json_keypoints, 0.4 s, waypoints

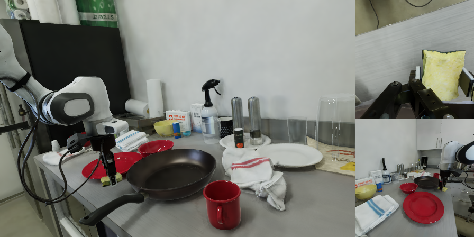R 475 22 53, 0 -1 -100, 29 96 -1, 49. Camera 205 -622 373, 67 71 -21, 70 -70 -14
{"arm": {"points": [475.5, 22.7, 172.6, 465.3, -11.3, 52.9, 485.6, 54.4, 52.3]}}

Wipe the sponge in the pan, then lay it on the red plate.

{"arm": {"points": [539.0, -13.5, 242.6, 538.5, -28.3, 122.7, 539.5, 0.2, 122.5]}}
